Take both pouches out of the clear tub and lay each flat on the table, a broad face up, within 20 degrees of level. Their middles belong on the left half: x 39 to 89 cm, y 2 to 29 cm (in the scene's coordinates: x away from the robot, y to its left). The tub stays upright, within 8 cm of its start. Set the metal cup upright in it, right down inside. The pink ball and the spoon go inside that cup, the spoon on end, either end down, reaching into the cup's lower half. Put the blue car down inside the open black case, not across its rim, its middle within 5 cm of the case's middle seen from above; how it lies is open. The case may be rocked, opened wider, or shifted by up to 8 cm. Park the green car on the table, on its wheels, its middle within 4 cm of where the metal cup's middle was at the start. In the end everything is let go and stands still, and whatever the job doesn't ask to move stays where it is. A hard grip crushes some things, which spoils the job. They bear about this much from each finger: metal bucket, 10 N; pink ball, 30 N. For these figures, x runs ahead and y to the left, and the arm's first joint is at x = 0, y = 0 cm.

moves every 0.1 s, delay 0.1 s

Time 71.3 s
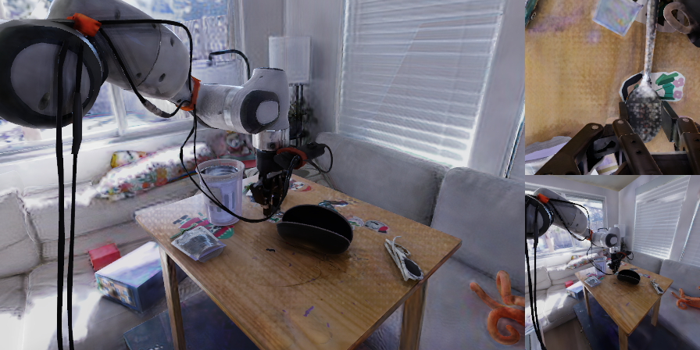C522 R503601438500600499436499423035e430504348

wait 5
R504490510
R506479519
R507455522
R508434523
R505417518502502502490
R501408514504503504490
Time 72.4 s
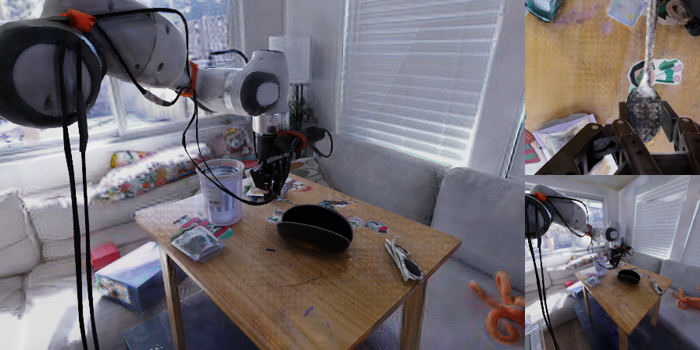C522 R504590442500600500437500423035e429504349

R486408509514505514490
R470410507524508523490
R461412503532509529490
R457413498536509532490
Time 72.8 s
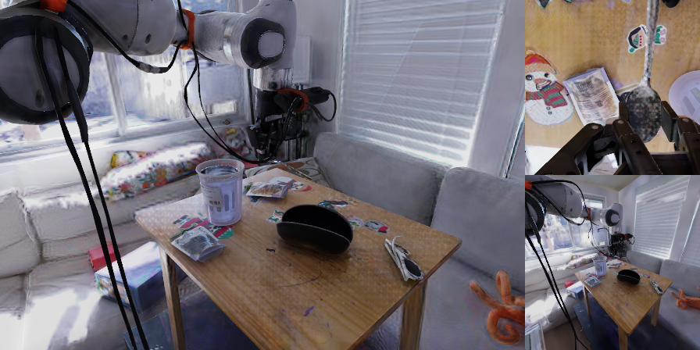C522 R500564445489598515432503427035e428502345

R452415496538509532490
R447418495538509532490
R444420494538509532490
R442421494538509532490
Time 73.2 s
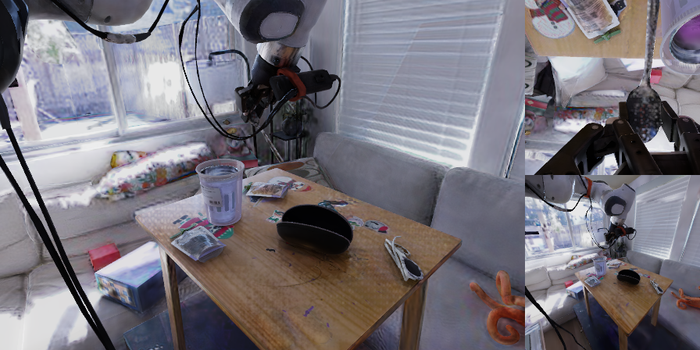C522 R490538446463576553423507437035e423495332

R442424493538509532490
R443427491538509532490
R453472490531508526490
R463516489524506520490
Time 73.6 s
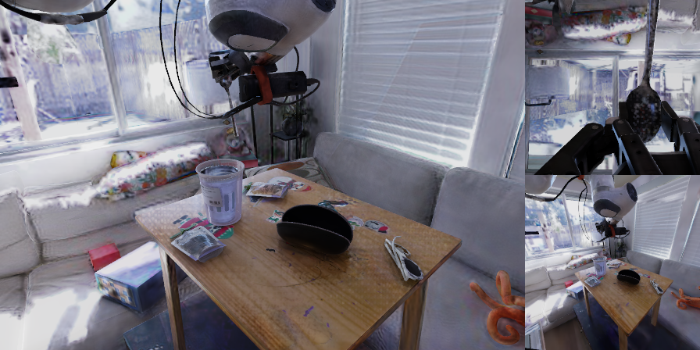C522 R475515446451535580415503447035e412489322

R476557491515504512490
R487579495509503506490
R494580498505503503490
R498574501504502502490
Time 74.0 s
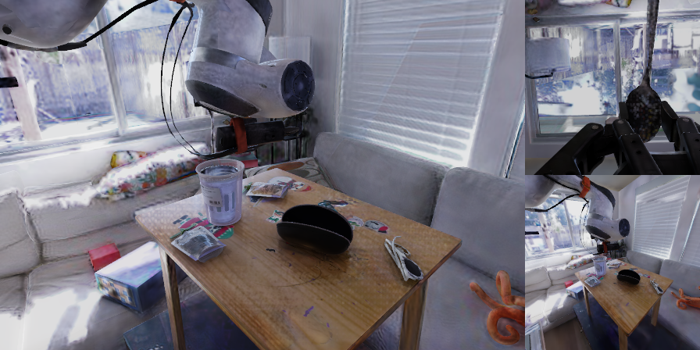C522 R468532443450517585414499450035e407488319

R500561504503501501490
R502552506503501500490
R504535508503501500490
R504523509504501500490
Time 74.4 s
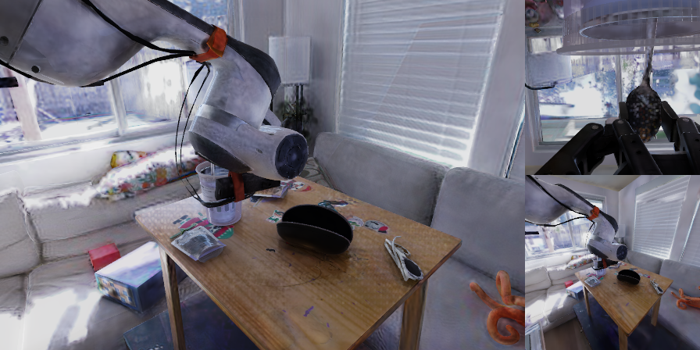C522 R466555441451517585413498450035e412489322

R504508509504501500490
R504498509503501500490
R504493509503501500514
R504490509503501500514
